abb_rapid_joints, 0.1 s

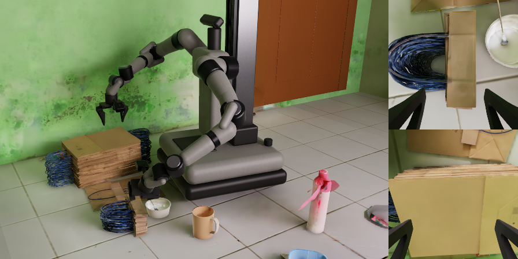R joints -46 59 -54 -123 -22 37 -81, 464 -170 293, 0 1 -100, 98 22 0, 89. L joints -6 63 -17 -84 3 -24 -63, 460 323 147, 14 -59 -79, -99 -3 -15, 64. Torso joints 11. Base. Camera 742 1682 921, -32 -88 -34, -94 35 0
T_ROB_R: MoveAbsJ [-45.7,58.8,-54.2,-122.9,-22.4,37.4,-80.6], vmax, fine, tool0;
T_ROB_R: g_MoveTo 89.1;
T_ROB_L: MoveAbsJ [-6.5,63.2,-16.7,-83.9,3.2,-23.6,-62.7], vmax, fine, tool0;
T_ROB_L: g_MoveTo 64.0;
Set_torso [10.7];
Set_base [0.0,0.0,0.0];

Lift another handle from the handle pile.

T_ROB_L: MoveAbsJ [-6.5,62.1,-16.2,-82.0,2.7,-24.8,-63.3], vmax, fine, tool0;
T_ROB_L: g_MoveTo 65.0;
